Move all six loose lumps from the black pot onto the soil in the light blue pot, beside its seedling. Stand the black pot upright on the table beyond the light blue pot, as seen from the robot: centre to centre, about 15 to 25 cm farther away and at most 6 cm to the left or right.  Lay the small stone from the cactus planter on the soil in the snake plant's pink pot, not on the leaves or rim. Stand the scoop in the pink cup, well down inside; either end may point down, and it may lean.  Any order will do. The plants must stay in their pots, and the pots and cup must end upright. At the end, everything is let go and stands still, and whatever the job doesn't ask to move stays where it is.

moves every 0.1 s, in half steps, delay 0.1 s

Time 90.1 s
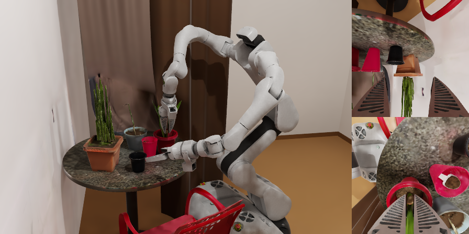C520 R486689699493596526404501472017e509562737 L472683614422536551445500416111e589590593

R504516500
R500514500
R499516502
R499520502
R502518501
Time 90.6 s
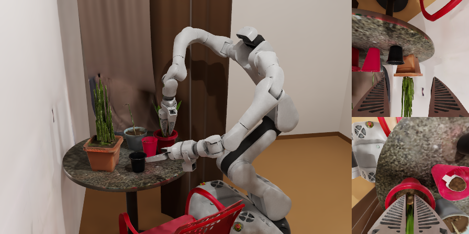C520 R486693700494596526404502471017e508564737 L472683614422536551445500416111e589590593

R502516501
R500514500
R503514499
R501510498
R501510498
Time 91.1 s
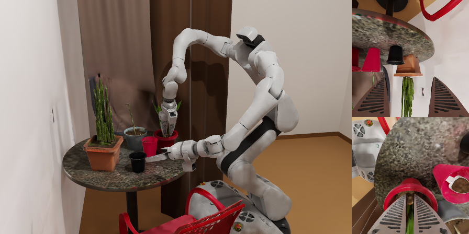C520 R486696700494596526404502471017e507566737 L472683614422536551445500416111e589590593

R501510498
R501510498499500497500
R501510498
R501508498
R501508498
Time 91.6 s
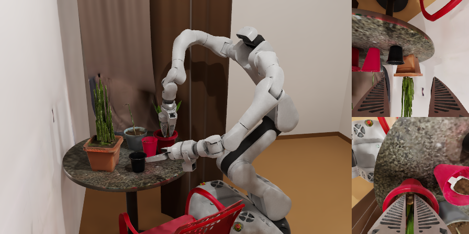C520 R486698701495596526404503471017e507568737 L472683614422536551445500416111e589590593

R499508497
R499508497
R499506497
R499506497
R499508497
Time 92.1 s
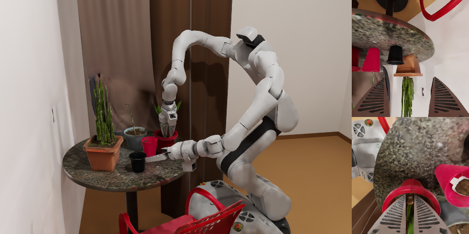C520 R486699701495596526404503471017e507569737 L472683614422536551445500416111e589590593

R499508497
R499508497
R499508497
R499506497
R499504497
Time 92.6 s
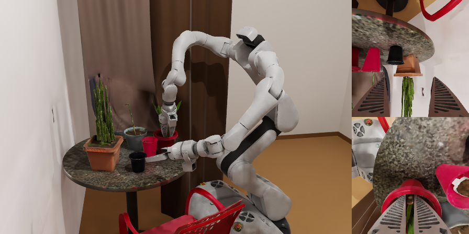C520 R487700701495596527404503471017e507569737 L472683614422536551445500416111e589590593

R499504497
R499504497500498500514
R499502497500498500510
R501500498500500500506
hold
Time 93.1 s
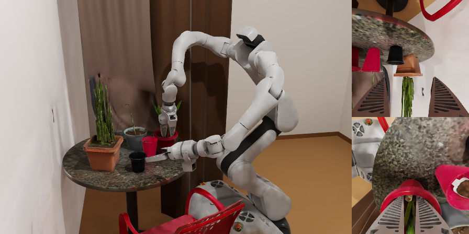C520 R486701701495596526405503471027e507570737 L472683614422536551445500416111e589590593

hold
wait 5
R501488496
R500478494
R500468494
R500476496
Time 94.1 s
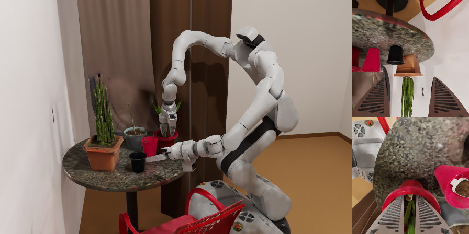C520 R487698700495596526404503471027e507568737 L472683614422536551445500416111e589590593

R500476496
R502474494
R500468494
R500466494
R498468493
